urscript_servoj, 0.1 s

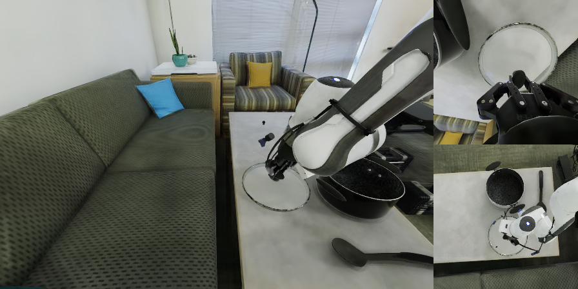R joints 19 82 -2 -74 2 174 1, 678 199 105, 27 6 -96, -24 97 -1, 36. Camera 268 481 521, 83 -15 -54, -18 -98 -1
servoj([0.3245, 1.4367, -0.0368, -1.2972, 0.0355, 3.0338, 0.0232])
rq_move(152)

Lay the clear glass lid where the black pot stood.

servoj([0.2914, 1.5463, -0.0186, -1.1933, 0.0255, 3.0497, -0.0059])
rq_move(254)
